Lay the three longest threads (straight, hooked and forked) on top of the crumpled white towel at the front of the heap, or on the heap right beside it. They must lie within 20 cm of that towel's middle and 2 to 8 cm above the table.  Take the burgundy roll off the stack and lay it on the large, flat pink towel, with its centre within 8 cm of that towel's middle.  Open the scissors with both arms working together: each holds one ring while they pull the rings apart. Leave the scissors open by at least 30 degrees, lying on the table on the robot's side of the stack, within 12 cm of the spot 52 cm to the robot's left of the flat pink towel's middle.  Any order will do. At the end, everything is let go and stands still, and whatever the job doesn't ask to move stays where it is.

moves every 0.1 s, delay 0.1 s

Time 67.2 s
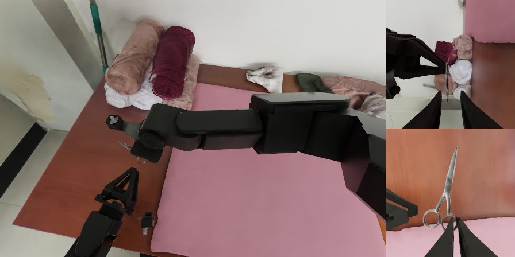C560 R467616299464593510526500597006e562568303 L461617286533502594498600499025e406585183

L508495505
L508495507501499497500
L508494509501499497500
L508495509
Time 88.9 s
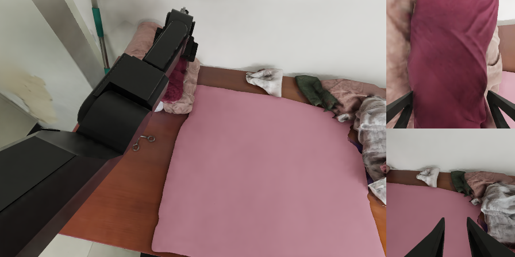C559 R624581306503549587600502496029e642489237 L483603391480587546595528488096e455569301

R521496495500504498500 L502472507504501499490e492487507
R516497496500503499500 L500470509506501501490
R517497495500504499500 L501472507505500499490
R518495495500504498500 L503474506504501499490
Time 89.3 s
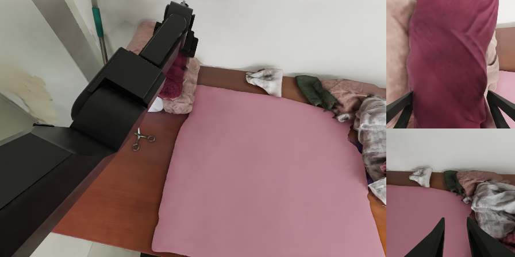C559 R630581305507548588600501492029e641486237 L483599391481587546595528487096e453567302

R515496495500503499500 L502474507504501499490
R513497496 L501474508505501499490
R514497496499503499500 L501475507504501499490
R514496496500503499500 L502477506504500499490e494488507
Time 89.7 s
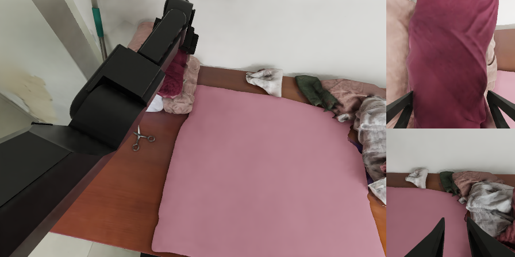C559 R633580304508548587599502490029e640485237 L483596391481587546595528487096e452566303

R513496496500503498500 L502476507504500499490e494487507
R511498496499503499500 L500477507505501501490
R507497497 L501479507505501500490
R506496498 L503483505504501500490
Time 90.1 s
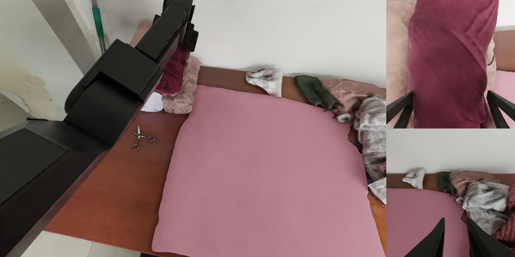C559 R635580303510548587599502488029e640484237 L483594392481587546595528488095e451565304

R505497498 L502484505503501500490
R505497498 L502484505503501500490
R505497498 L502484506504501499490
R503497499 L502486505503501499490
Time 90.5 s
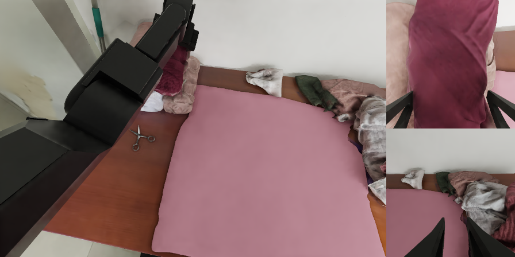C559 R636580303511548587599501487029e640483237 L483592392481586547595528488095e451564304

R502499499 L500492503
L499497501
hold
hold
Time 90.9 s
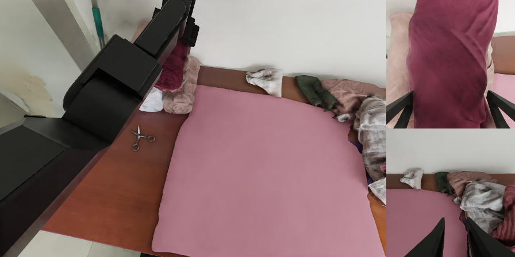C559 R637579303511548587599501487029e640483237 L483590393481585549595528488095e451564304

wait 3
L513500492500502500490
L526500484500504500490
L537502479501506500490
L530505484500505500490
